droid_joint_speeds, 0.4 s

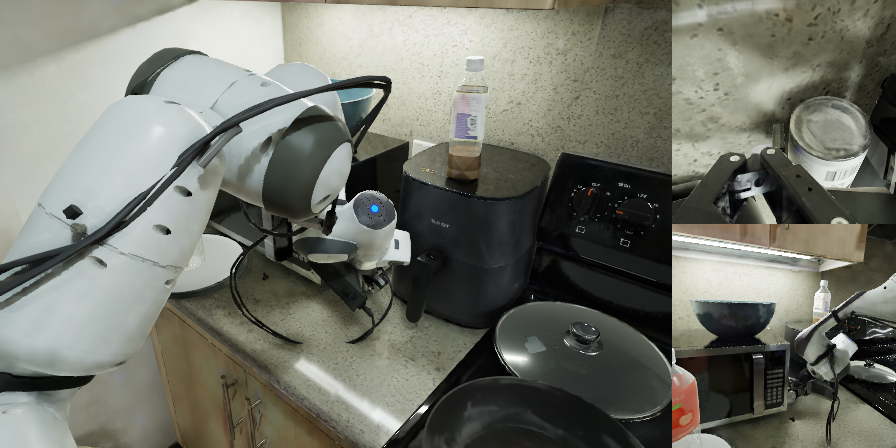R joints -10 40 27 -108 57 175 -40, 710 164 27, 46 40 -79, 3 89 46, 61. Camera -13 -332 618, 70 54 -46, 61 -79 0

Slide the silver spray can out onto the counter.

[0.01, 0.00, -0.02, 0.00, -0.01, 0.00, 0.01, 0.35]
